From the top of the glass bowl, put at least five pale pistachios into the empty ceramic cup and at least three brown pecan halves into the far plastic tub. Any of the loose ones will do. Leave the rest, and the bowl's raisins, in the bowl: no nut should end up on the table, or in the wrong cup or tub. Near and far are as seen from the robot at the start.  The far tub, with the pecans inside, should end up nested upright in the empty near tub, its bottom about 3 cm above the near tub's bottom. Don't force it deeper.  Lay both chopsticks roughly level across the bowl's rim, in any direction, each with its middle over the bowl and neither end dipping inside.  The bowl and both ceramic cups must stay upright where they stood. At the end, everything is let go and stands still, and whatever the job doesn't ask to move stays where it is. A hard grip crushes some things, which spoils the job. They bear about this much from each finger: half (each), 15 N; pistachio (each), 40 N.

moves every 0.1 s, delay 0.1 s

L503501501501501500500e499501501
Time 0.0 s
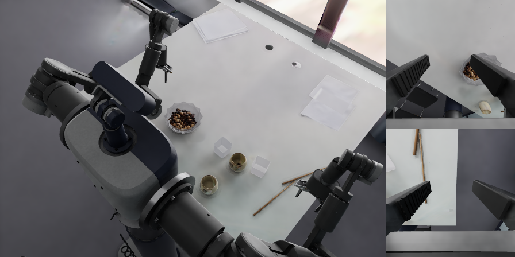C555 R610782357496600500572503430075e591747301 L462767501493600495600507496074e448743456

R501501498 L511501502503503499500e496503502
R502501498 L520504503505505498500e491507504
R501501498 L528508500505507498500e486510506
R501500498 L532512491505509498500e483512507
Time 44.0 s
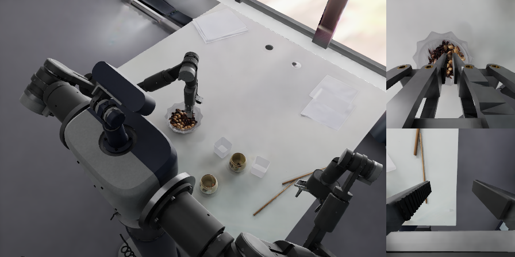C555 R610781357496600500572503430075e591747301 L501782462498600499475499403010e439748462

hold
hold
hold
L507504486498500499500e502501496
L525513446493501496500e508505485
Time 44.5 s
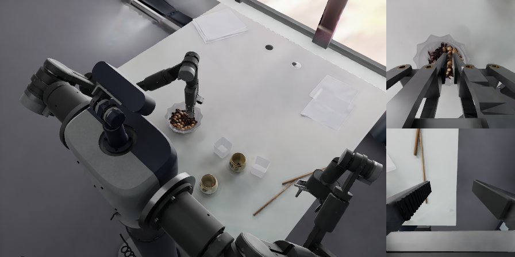C555 R610781357496600500572503430075e591747301 L502782462499600500476499403010e440748462

L540520398486502494500e514507473
L539519364481502496500e518508464
L527511354479501498500e518507461
L513503372481500500500e514505465
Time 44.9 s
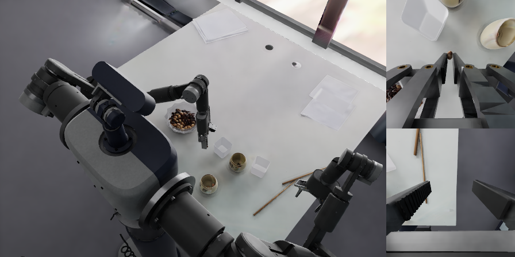C555 R610781357496600500572503430075e591747301 L518789417507597477475480405010e445750453

L502499416488501501500e509503477
L499499468496501500500e503501491
L500500494
hold
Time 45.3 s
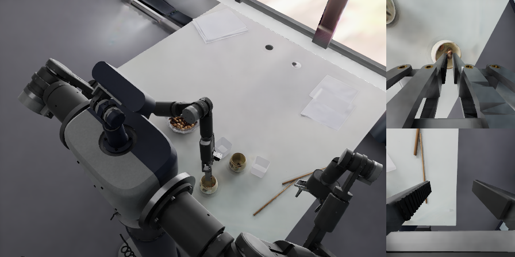C555 R610781357496600500572503430075e591747301 L519789387506593463474466410010e449751444

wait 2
L501510496e497503498
L502529488e492509493
L501534486e491510491
L498518492e495506495
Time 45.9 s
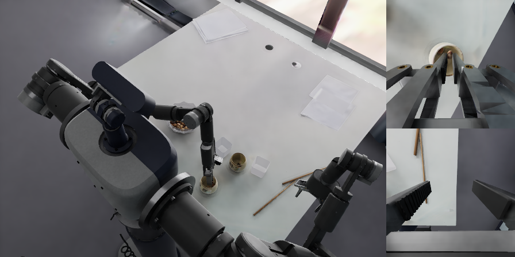C555 R610781357496600500572503430075e591747301 L521796384507593463475466409010e448753442

L498504498
hold
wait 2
L500499502500500500510
L500499503500500500510
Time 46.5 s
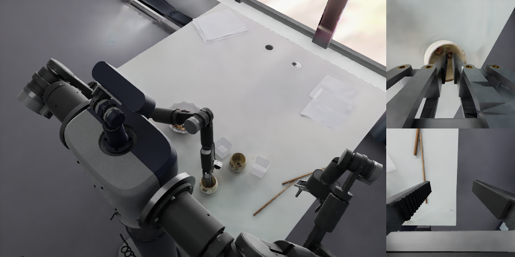C555 R610781357496600500572503430075e591747301 L520799383506593463476465409011e446754441

L500494504500500500508
L499490505
L500485506
L500481507
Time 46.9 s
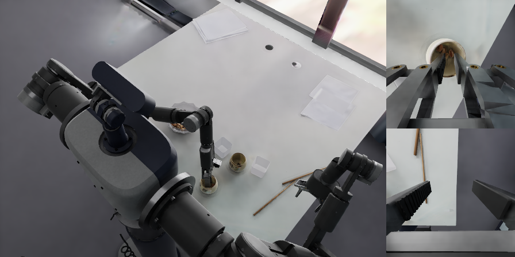C555 R610781357496600500572503430075e591747301 L519797385505593463475466410018e447753442

L500476509
L500473511
L499478511
L498483511
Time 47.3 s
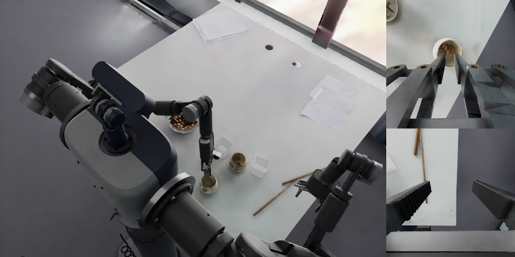C555 R610781357496600500572503430075e591747301 L518786389505593463475466410018e449750445

L499491506
L501498502
hold
hold
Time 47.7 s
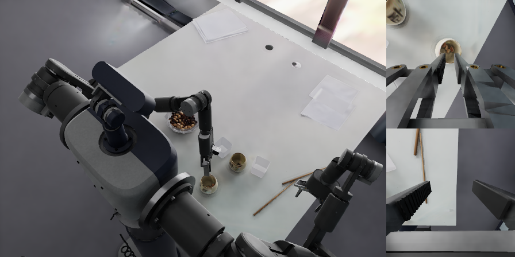C555 R610781357496600500572503430075e591747301 L518784391506593463475466410018e449750447

L500502513501496501500e497501502
L499507548505484504500e490505508
L493513590509470508500e481509514
L477516621511459512500e473511518
L455516634511452515500e468512519
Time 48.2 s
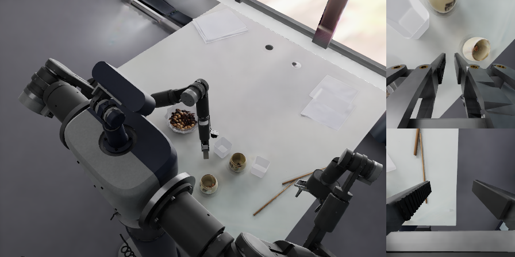C555 R610781357496600500572503430075e591747301 L516787419507597475509475404018e444751450

L436512630511450515500e466512519
L425507610511453515500e468510517
L431503580508462512500e474507513
L454501545504477507500e483504508
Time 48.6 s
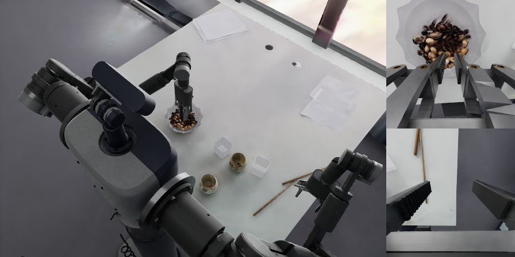C555 R610781357496600500572503430075e591747301 L489791470496600494573499432018e432756457

L482501515501491503500e493502503
L497500503
hold
hold
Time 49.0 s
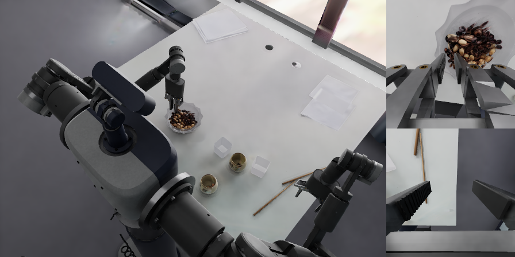C555 R610781357496600500572503430075e591747302 L481791478492600496583504444018e428757459

hold
R494503512500499501500e496501508
R477510541501497502500e487501529
R455515573502493502500e475500552
R437514592502489500500e465495566
R430507593502488498500e461489568
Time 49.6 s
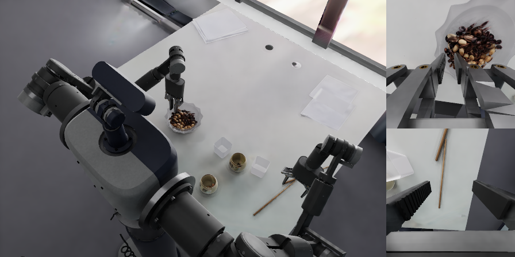C555 R598787377495600501576505435075e584747315 L481791478492600496583504444018e428757459

R436500578501488496500e464485558
R456497550501491497500e475488537
R480497521501496499500e489495515
R496498504
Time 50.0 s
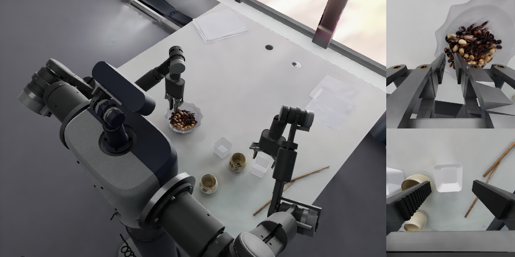C555 R576788404499600502584502446075e572743335 L481791478492600496583504444018e428757459

hold
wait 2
R500508501e499502498
R500522502500497500500e498507493
R500525501500496501500e499507493
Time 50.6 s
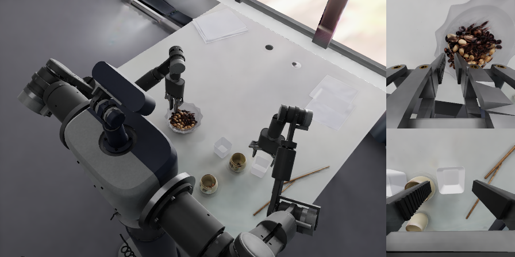C555 R577791406499600503585502447075e572743335 L481791478492600496583504444018e428757459

R499514498e499504496
R500503498
R500500500
hold
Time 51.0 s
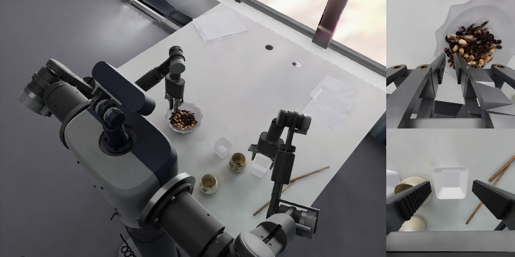C555 R577795405498600503586503448075e571745333 L481791478492600496583504444018e428757459

hold
R499505500e499502499
R500515500500501499500e497505496
R500518499e497505495
R499510498e499502498
R499502499
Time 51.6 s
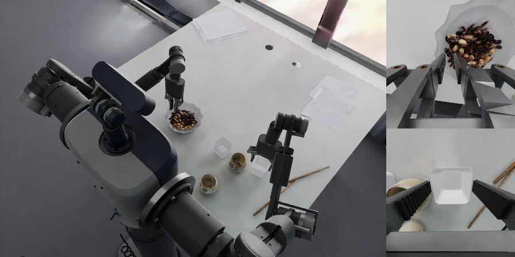C555 R576799406499600503585502448075e571746332 L481791478492600496583504444018e428757459

hold
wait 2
R500500500500500500486
R500500500500500500486
R500500500499500500491
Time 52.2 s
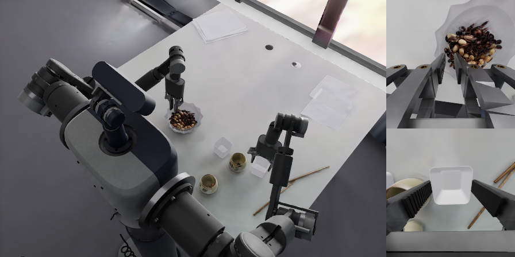C555 R576799406499600503585502448067e571747332 L481791478492600496583504444018e428757459

hold
hold
hold
R500499500
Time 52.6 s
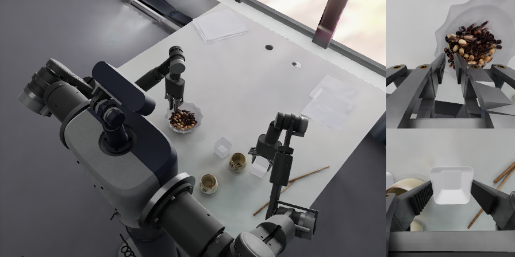C555 R576799406499600502585502448064e571746332 L481791478492600496583504444018e428757459

R501497501
R500491502501500500500
R498487502
R499474502
R500461501
R494465506
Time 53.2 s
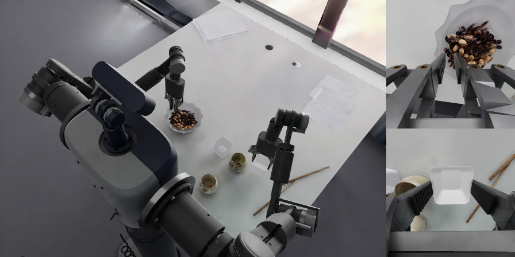C555 R576790405499600502585502448064e571743335 L481791478492600496583504444018e428757459

R488473510
R484476511
R483476511
R490485507
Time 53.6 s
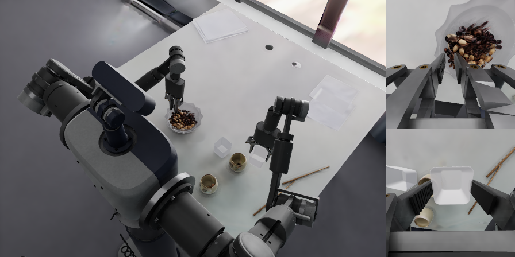C555 R571780408499600503585502448064e571739340 L481791478492600496583504444018e428757459

R498495503
hold
hold
R497499502500497500500e501498501
R491497509501489500500e502494504
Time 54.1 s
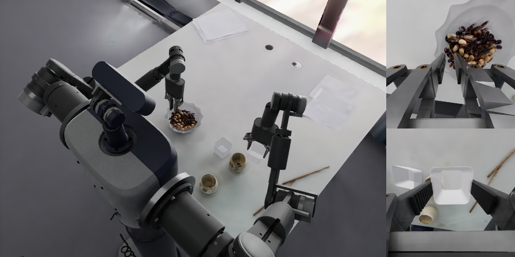C555 R569777410499600503586502449064e570737343 L481791478492600496583504444018e428757459

R484495516502478499500e505488507
R478494519502470499500e507483509
R474494520502465499500e509478511
R472495519501462498500e510474512
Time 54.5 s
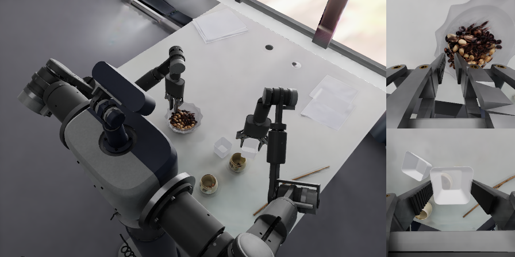C555 R561776416498600505599503484064e572731345 L481791478492600496583504444018e428757459

R473496515500460498500e510471512
R475498511499462498500e509471511
R480501507499466498500e509472510
R486502504498470498500e508473508
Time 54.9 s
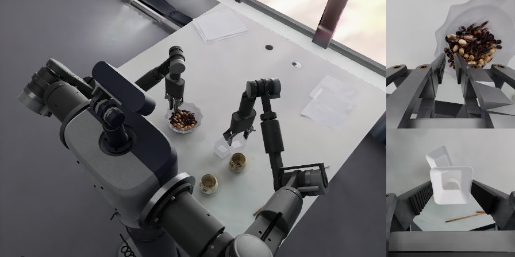C555 R548776422496600503591502542064e576720350 L481791478492600496583504444018e428757459

R492502501498476498500e507476506
R496501500499482499500e505482504
R499501500499490499500e503490502
R500500500500497499500e501496501
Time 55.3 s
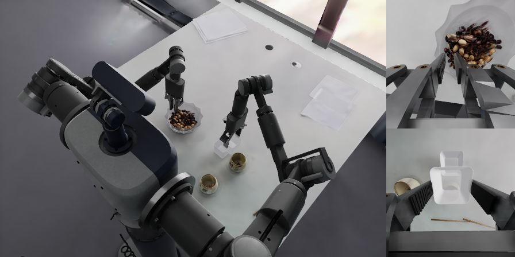C555 R544777423497600500571502570064e578712352 L481791478492600496583504444018e428757459

hold
hold
hold
hold
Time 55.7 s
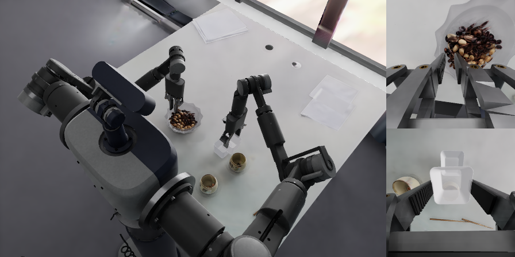C555 R544777423498600500570502571064e578711353 L481791478492600496583504444018e428757459

R494505508500501500500e493498506
R482515522500503500500e479495516
R479517523500503500500e476494517
R488508510e487496509
R497501502
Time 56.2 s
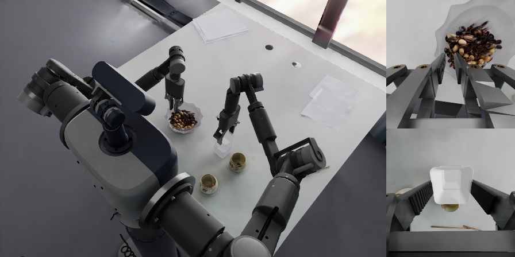C555 R538782430497600501572502569064e572710357 L481791478492600496583504444018e428757459

hold
hold
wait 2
R500510499e499504499
R499529499e498513496
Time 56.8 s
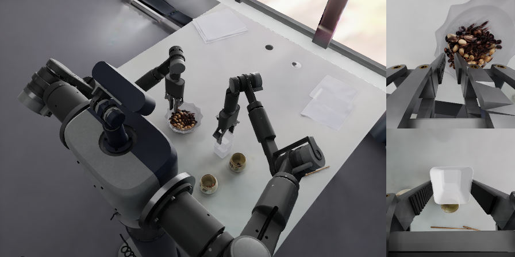C555 R538782430497600501573501569064e572710357 L481791478492600496583504444018e428757459

R499533497e497515495
R499518496499500500506e498509497
R500505498
hold
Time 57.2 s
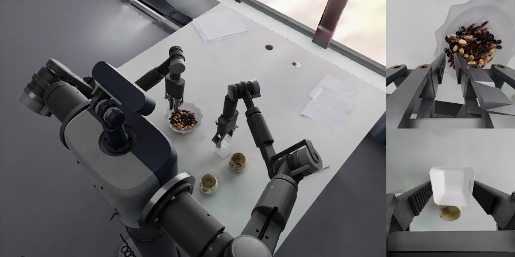C555 R538790430497600501573501569065e571713356 L481791478492600496583504444018e428757459

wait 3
R501500500500500500514
R501499501500500500511
R502499501500500500509
R502498502
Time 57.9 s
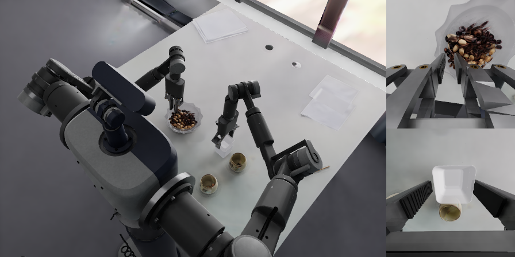C555 R538791430497600501573501569073e571713356 L481791478492600496583504444018e428757459

R501498502
R501499501
R502500501
R502500501
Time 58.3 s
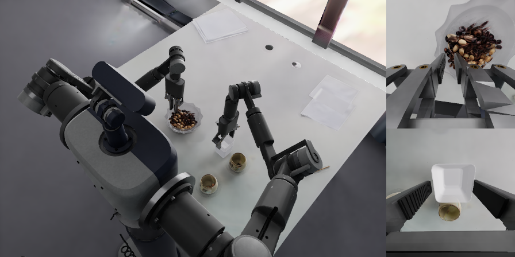C555 R539791430498600500573502569073e571713356 L481791478492600496583504444018e428757459

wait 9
R500499500
R500498500
R500491500
R500485501
R500477501
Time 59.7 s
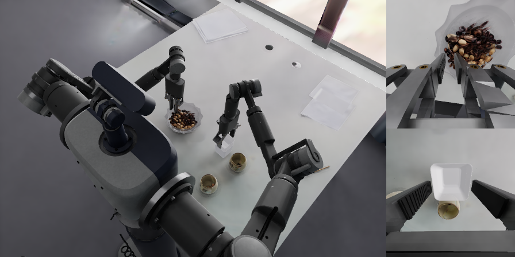C555 R539789430498600500572501569074e572712356 L481791478492600496583504444018e428757459

R500471500
R501482502
R501495502
hold
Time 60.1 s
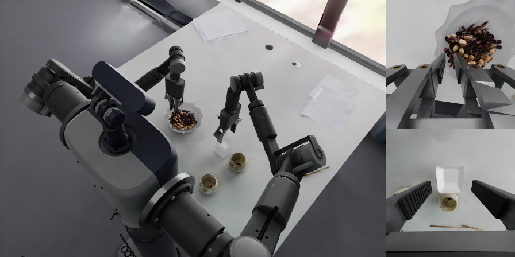C555 R539781431498600501572501569074e572708357 L481791478492600496583504444018e428757459

hold
R502500500500502500500e501501499
R511501501500508501500e504502497
R522502501500515501500e509504493
R534502500501522501500e513507490
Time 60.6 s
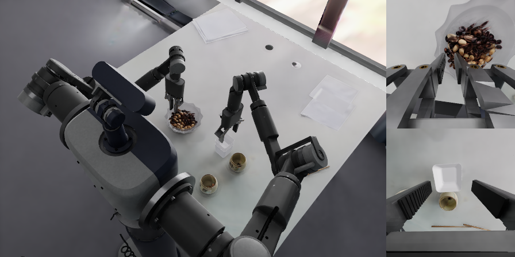C555 R542780431497600501578501562074e574709356 L481791478492600496583504444018e428757459

R544504499501528502500e516509486
R554506496500533502500e518509484
R560507492499536502500e519510482
R566508487500539502500e521511479
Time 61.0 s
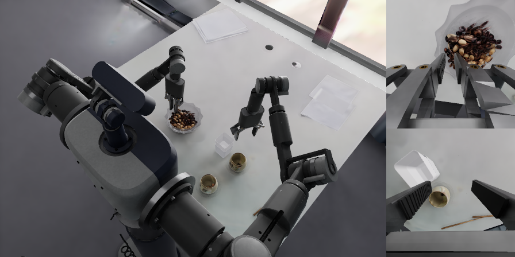C555 R562782431496600504598503521074e580712351 L481791478492600496583504444018e428757459

R570509481500541502500e522511476
R572510475499542501500e522510476
R571510471498542501500e520508476
R569510468498539501500e519508476
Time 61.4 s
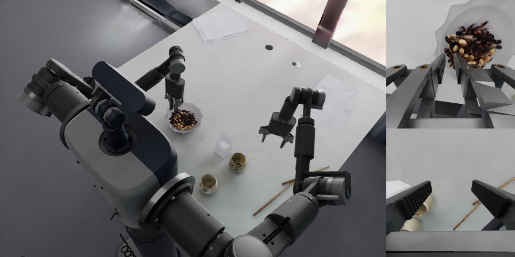C555 R592785423497600505591505459074e589716341 L481791478492600496583504444018e428757459

R565509465498537500500e517507476
R558508464499534500500e516507477
R549507466499530500500e514506479
R540506470498524500500e511503483
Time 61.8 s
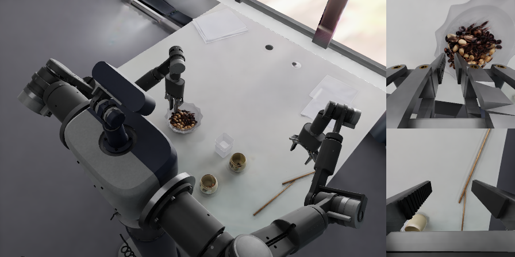C555 R618789409499600504556504417074e596719332 L481791478492600496583504444018e428757459

R529504477499517500500e508502488
R517501487500510500500e504502492
R507501494500504500500e502501497
hold
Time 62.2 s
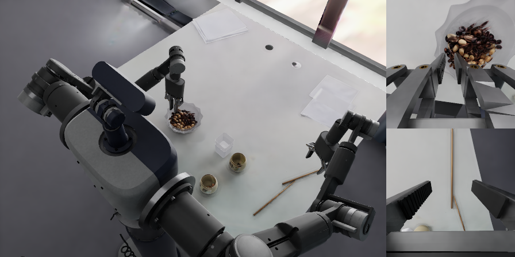C555 R629790401500600503536502407074e599720327 L481791478492600496583504444018e428757459

hold
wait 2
L500507499e495502500
L499519496500501500500e489506499
L497521496500502501500e487507499
